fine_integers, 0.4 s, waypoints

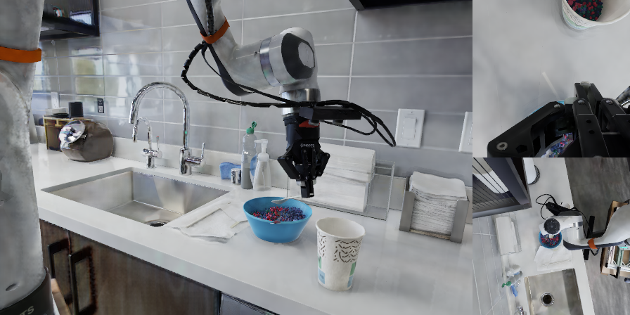R 548 -16 144, -5 -24 -97, -98 18 1, 8. Camera 12 -418 358, 62 75 -21, 77 -63 3
54830,-1615,14422,18804,-22630,2221,795

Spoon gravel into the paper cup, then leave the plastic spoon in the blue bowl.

55744,-1150,9152,19067,-23168,1681,2
